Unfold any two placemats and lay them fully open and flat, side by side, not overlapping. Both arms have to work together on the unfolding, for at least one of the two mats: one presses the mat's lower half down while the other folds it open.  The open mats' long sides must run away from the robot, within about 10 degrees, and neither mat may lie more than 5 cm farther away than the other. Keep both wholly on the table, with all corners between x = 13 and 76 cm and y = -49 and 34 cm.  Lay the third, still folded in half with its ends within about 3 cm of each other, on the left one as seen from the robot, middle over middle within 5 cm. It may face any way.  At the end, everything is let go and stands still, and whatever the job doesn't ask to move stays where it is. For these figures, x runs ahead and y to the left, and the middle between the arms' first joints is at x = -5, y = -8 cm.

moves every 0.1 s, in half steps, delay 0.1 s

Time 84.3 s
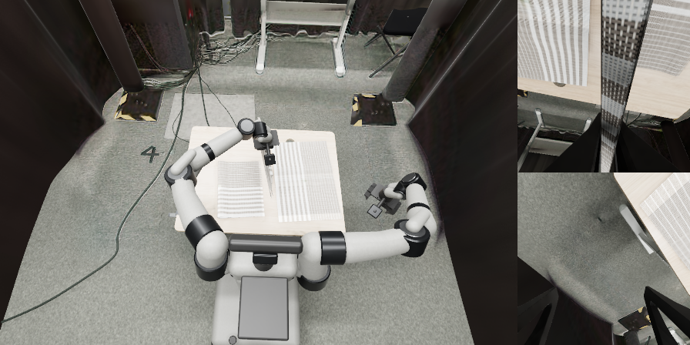C562 R636784362501600500425501566089e610689300 L516761419500597525402505482012e447702350

L532500485499504497490
L528500485e512490502
L528502485500504500490e514490502
L531500487
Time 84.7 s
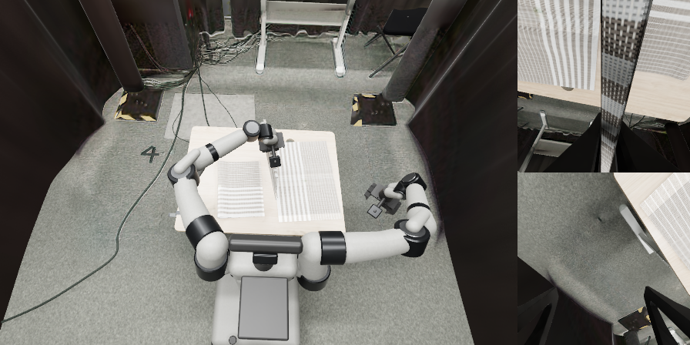C562 R636784362501600500425501566089e610689300 L522761416502597524401506484012e449702351

L529500488501504498490
L529498488
L529500488501504498490
L532502485
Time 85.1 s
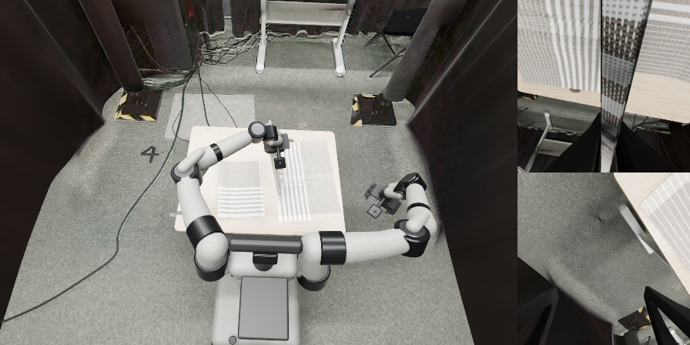C562 R636784362501600500425501566089e610689300 L527761415504597525401507486012e451702352

L530502484500504500490
L530502484500504500490
L528502485501504498490
L528502485
